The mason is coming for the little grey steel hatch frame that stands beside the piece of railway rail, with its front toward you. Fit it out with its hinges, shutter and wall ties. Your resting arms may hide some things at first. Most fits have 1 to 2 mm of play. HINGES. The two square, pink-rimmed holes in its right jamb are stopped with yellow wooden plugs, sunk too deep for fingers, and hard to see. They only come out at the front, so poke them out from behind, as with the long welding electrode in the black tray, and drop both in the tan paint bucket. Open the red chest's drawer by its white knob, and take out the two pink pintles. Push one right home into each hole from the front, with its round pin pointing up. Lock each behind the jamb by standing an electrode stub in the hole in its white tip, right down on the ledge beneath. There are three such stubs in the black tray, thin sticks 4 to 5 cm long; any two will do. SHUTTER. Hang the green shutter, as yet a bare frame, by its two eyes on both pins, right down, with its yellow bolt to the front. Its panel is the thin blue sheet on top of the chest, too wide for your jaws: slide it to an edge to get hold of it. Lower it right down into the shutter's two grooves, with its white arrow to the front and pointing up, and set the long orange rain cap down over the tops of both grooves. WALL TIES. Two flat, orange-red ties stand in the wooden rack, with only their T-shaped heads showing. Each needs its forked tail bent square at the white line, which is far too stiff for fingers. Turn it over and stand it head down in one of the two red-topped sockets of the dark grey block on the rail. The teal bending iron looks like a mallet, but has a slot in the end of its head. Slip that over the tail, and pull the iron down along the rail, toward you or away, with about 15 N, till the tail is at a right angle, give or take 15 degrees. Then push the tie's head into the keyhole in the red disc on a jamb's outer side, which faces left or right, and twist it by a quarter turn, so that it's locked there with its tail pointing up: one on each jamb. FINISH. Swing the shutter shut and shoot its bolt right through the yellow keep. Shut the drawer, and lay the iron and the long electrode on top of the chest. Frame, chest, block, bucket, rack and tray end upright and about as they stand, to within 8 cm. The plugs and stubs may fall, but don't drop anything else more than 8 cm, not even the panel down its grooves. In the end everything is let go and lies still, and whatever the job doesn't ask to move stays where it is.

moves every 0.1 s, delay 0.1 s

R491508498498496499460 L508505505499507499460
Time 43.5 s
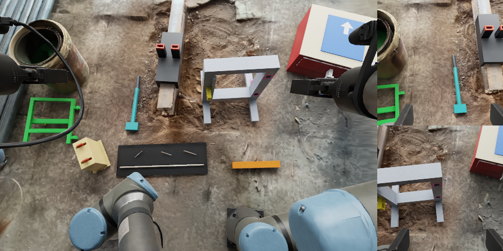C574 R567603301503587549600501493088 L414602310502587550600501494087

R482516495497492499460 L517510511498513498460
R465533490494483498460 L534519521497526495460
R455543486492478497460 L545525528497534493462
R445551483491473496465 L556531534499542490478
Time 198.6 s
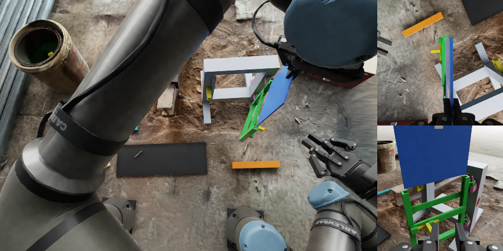C574 R579640280443535574579499561022 L553599306501600503408499539004

L500511501
L500510501
L500510500
L500510500
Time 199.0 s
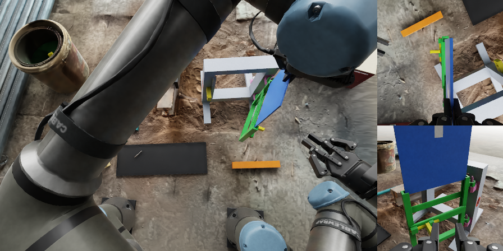C574 R579640280443535574579499561022 L553603307501600503408499539004

L500510500
L500509501
L500505500
hold
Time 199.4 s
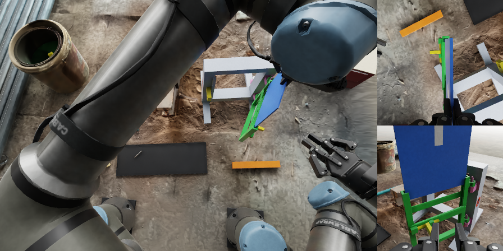C574 R579640280443535574579499561022 L553606307501600503408499539004

hold
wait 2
L500507501
L500515501
L499527501
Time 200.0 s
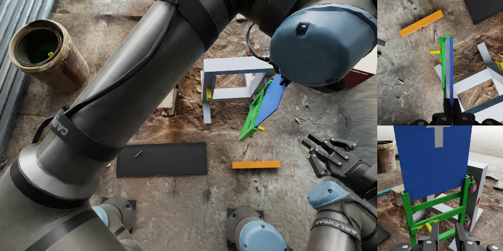C574 R579640280443535574579499561022 L553608307501600503408499539004

L499533501
L500539501
L500539501
L500540501
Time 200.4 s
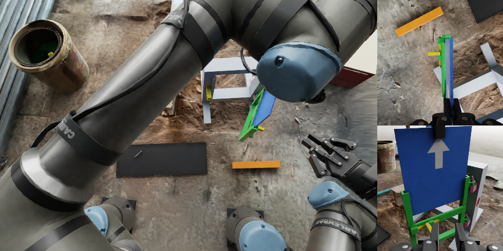C574 R579640280443535574579499561022 L553620307501600503408499539004

L500540501
L500540502
L500540502
L500537502
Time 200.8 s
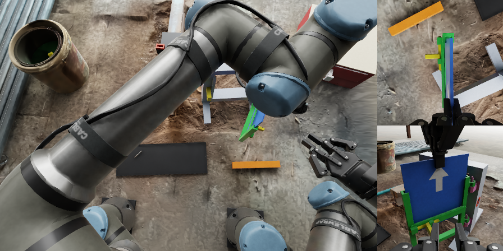C574 R579640280443535574579499561022 L553634307501600503408499539004

L500534501
L500525501
L500518501
L500513501
